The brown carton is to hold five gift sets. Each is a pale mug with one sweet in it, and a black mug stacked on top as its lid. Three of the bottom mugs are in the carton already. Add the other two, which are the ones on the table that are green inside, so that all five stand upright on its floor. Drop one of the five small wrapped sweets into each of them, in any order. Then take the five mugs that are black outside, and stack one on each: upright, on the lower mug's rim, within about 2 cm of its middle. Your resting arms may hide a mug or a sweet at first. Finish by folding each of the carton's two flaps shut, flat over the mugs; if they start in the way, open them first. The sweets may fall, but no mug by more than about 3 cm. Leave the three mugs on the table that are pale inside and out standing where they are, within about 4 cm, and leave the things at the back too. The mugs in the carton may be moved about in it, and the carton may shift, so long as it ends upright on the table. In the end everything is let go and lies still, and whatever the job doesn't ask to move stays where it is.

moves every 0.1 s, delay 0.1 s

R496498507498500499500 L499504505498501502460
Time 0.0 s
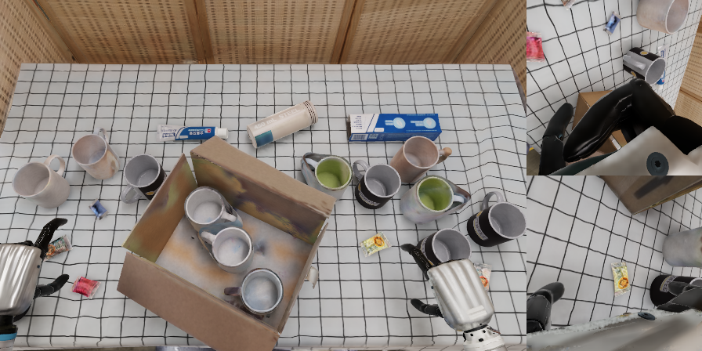C568 R572680270455583534478453586098e613606204 L413667279534579551510443581097e381605204

R493496514496500497500 L497508511495502505460
R482498533491500494500 L494523523490504511475
R474503548486500491500 L493537532487505516491
R465502555485498491500 L492546538486508520500
R465502555484498490500 L491548541486510522500
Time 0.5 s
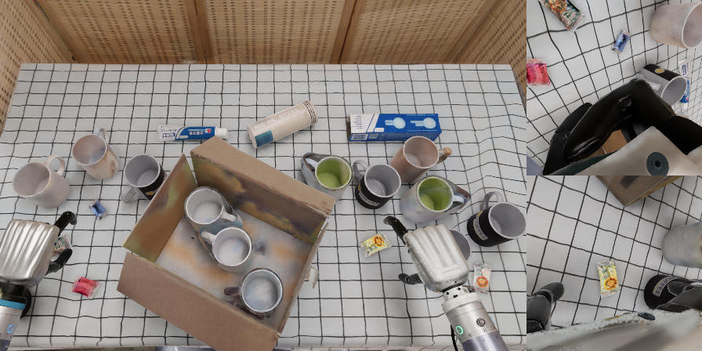C568 R564681288469593518473473592098e609597218 L409682291518592534527462589048e384603215

R464499555485497490500 L491546542487512525500
R464495555486497491500 L492544542488513526500
R467493555487497490500 L494537536491512523500
R467492556488496489500 L496531529493510519500
R472497547490496490500 L498523516496506511500
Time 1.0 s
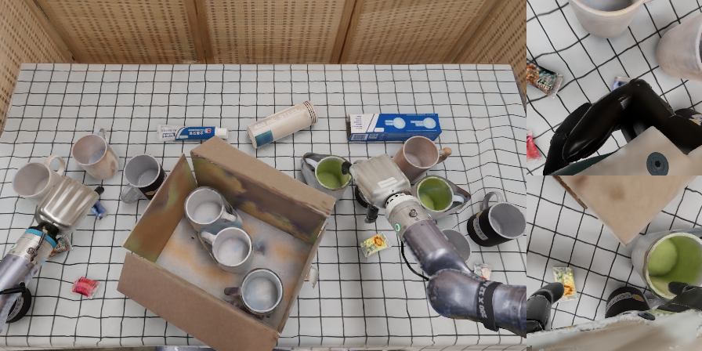C568 R549681316489599491466505594098e589584244 L404702311483597516553496585048e393605232

R475501539492497492500 L500516507498504505500
R485507523494498495500 L500509501
R491508513497499498500 L501503501
R498507504
R499502501
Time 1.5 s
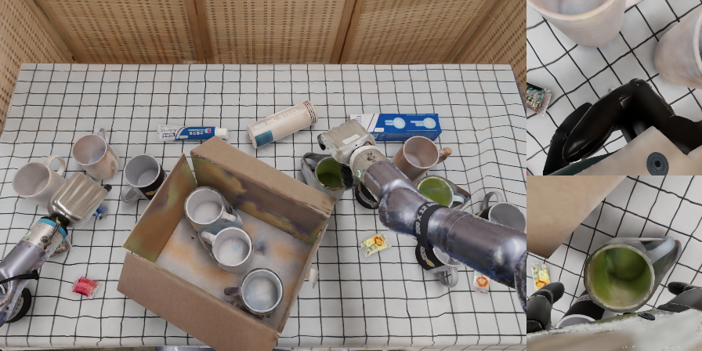C568 R541683327497598482465516592098e570580254 L404706313479597515556500583048e397609235

hold
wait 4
R500507500
R500514500
R499519499
R499520500
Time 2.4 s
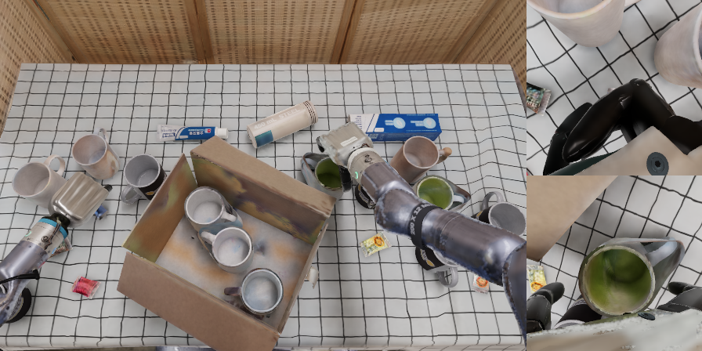C568 R542687327498598482465516592098e570584255 L404706312479597515556500583048e397609235

R499515500500500500488
R499510499500500500488
R499505500500500500460
R500503500500500500460
R500501500500500500460
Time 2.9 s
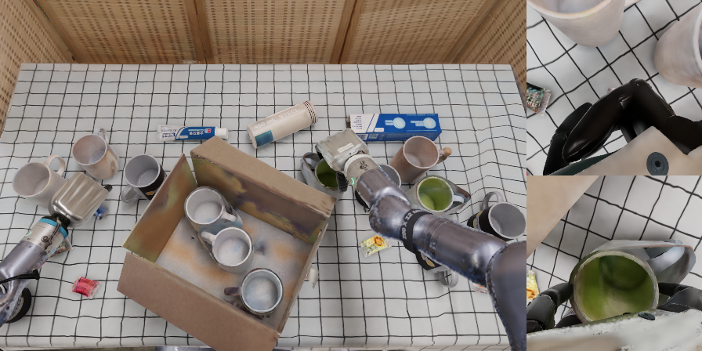C568 R541692327498598482465516592079e569588255 L404706312479597515556500583048e397609235

R500501500500500500460
R499501499500500500460
hold
R499493499 L500505500
R499484499 L500511500
R500462502501496500490 L501512499
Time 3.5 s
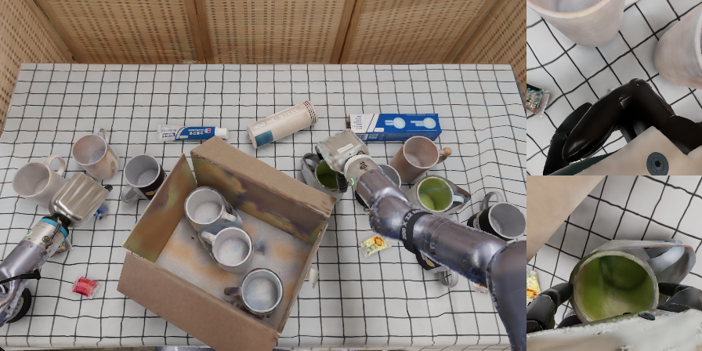C568 R541690326498598481465517592079e571584254 L404708313479597514556500583048e398611235

R501444504503492499490 L500510499
R499434504504486500490 L499507499
R495432500504481500490 L499507499
R492433493503480501490 L500505499
R488434488501479502490 L500504500
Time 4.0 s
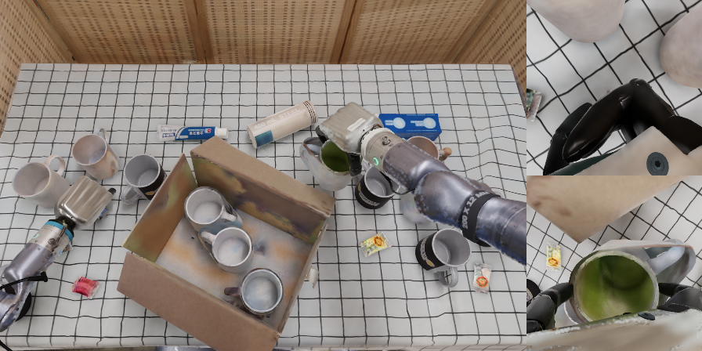C568 R540660325503599485441513580079e581568247 L405712312479597514556500583048e400615235

R481439479499477503490 L499502500
R478443473499477503490 L499502500
R472456463499475502490
R468467457499472500490 L500501499
R464482450499471499490
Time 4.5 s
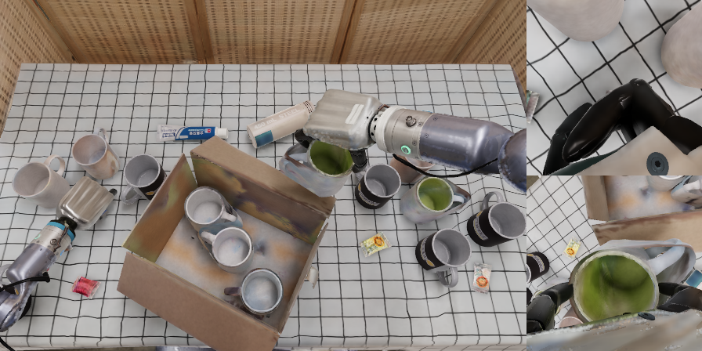C568 R527636308508599485412514545079e590562239 L405713313479597514556500583048e401617234

R463491448500471499490 L499501499
R469500455500476499490 L499501500
R474505464500481499490
R484508479501488500490 L500502499
R490508489500494501490 L500502499
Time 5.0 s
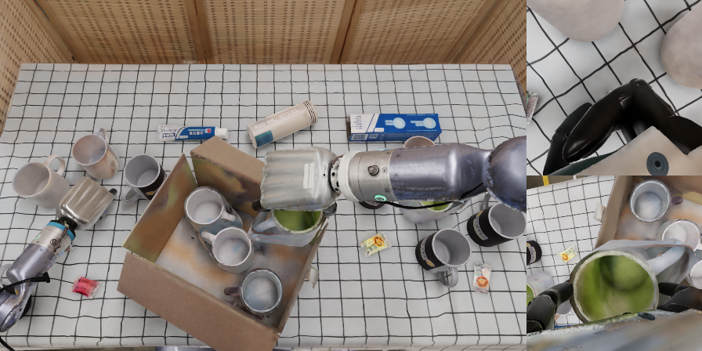C568 R514636289515598489402516510079e590563239 L404713313479597515556500583048e401617234

R497505498 L500502499
R498501500 L500502498
L500502498
R499499501 L500502498
R499498501 L500502498
R499498501 L500502498
L500502498
L500502499
L500502499
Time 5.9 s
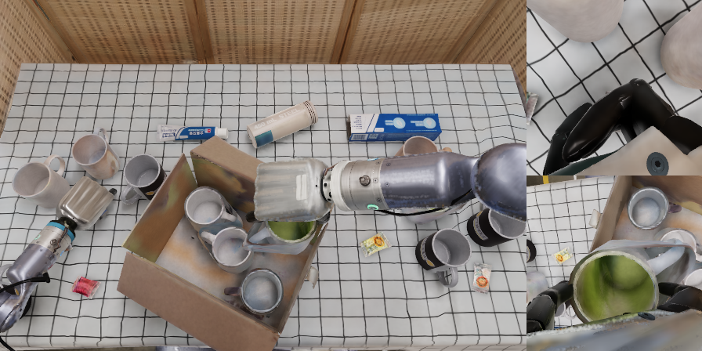C568 R513638287515598490401516507079e590564240 L404713313479597515556499583048e402618234

L500502498
L500502498
L500502499
L500502499
L500502498
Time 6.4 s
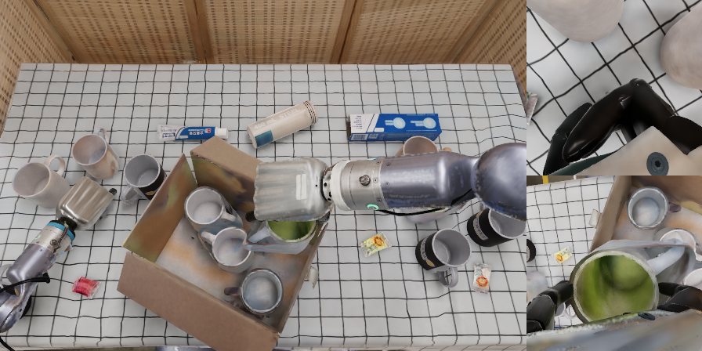C568 R513638287515598490401515507079e590564240 L404713313479597515556499583048e402618234

L500502498
L500502499
L500502499
L500502498
L500502498
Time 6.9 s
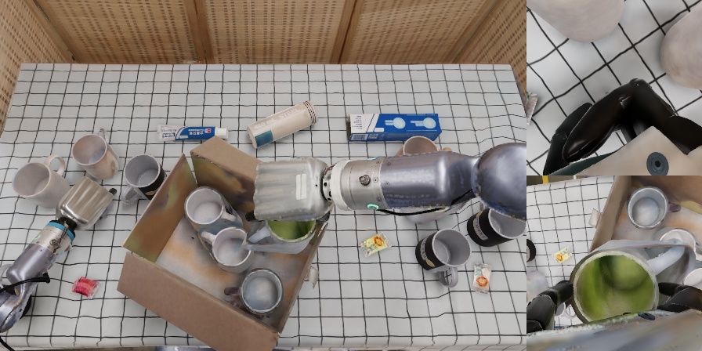C568 R513638287515598490401515507079e590564240 L404713313479597515556499583048e402618234

L500502499
L500502499
L500502498
L500502498
L500502499
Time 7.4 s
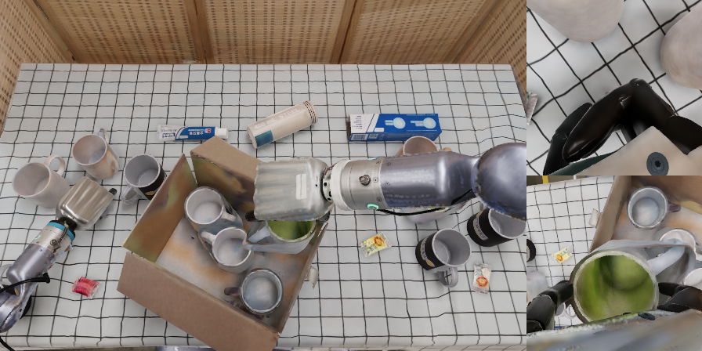C568 R513638287515598490401515507079e590564240 L404713313479597515556499583048e402618234

L500502499
L500502498
L500502498
L500502499
L500502499
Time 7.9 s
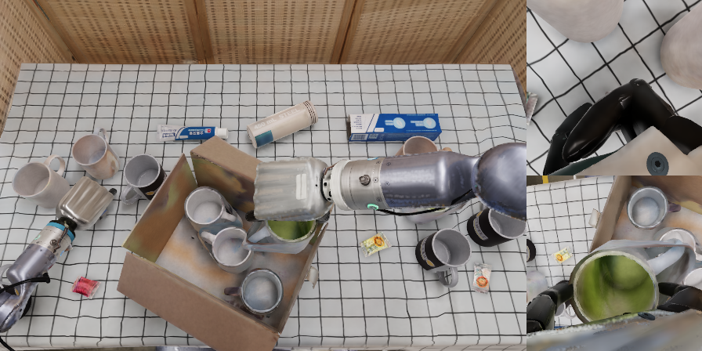C568 R513638287515598490401515507079e590564240 L404713313479597515556499583048e402618234

L500502498
L500502498
R500506500 L500502498500499500495
R500512501 L500501499499499500495
R500527499 L501502499499500500495
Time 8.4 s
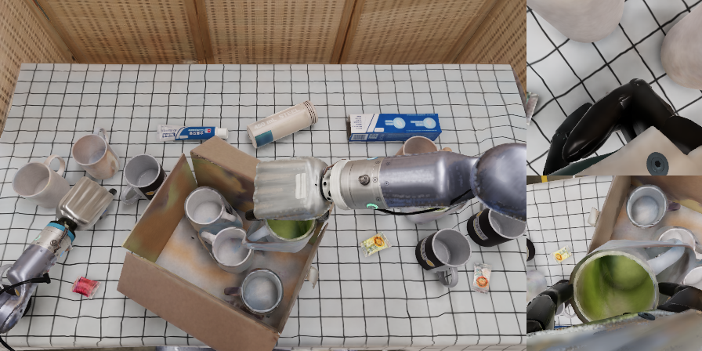C568 R513639288514599490401515507079e590567240 L404713313479596515555499583044e401618234

R501538498 L501502499499500500495
R501545497 L501502500500500500495
R500546497 L502502500500500500495
R500500500500500500490 L500500500500500500495
R500500500 L500500500500500500495
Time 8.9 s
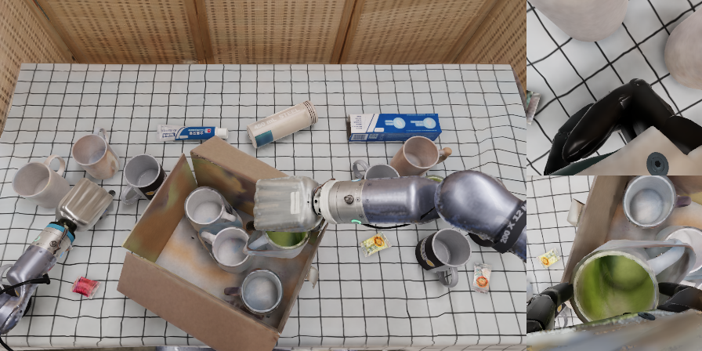C568 R513655287515598489402516507079e591576243 L404714312478596515556500583034e401617234

R497504502 L499494502500500500495
R501512495 L499494502500500500495
R500502498 L499494504501500500495e498496501
R500501498 L499495504501500500495
R500501498 L499496504501500500495
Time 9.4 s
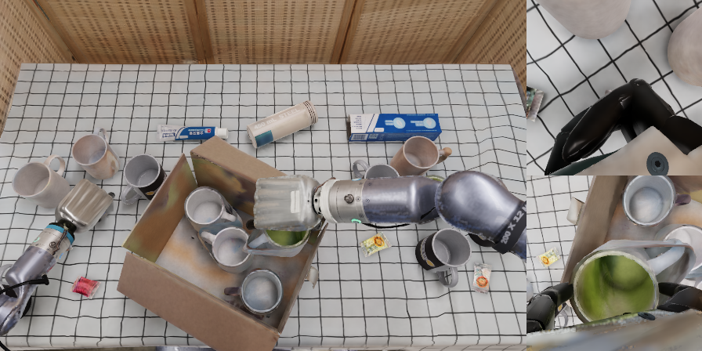C568 R512655288514599491401515507079e591576243 L404713311479597514556501583024e400616234

R500501498 L499496503501500500495
L500496503501500500495
L500497503501500500495
L500498502501500500495
L500499501501500500495
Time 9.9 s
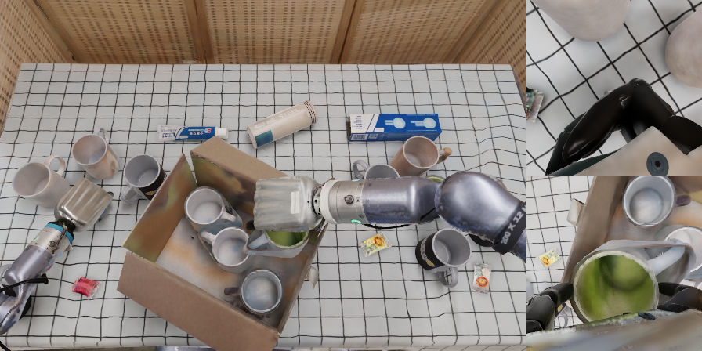C568 R512655288514599491401515507079e591576243 L404713312478597514556500583014e400616234

L501499500500500500495
L500500500500500500495
hold
hold
hold
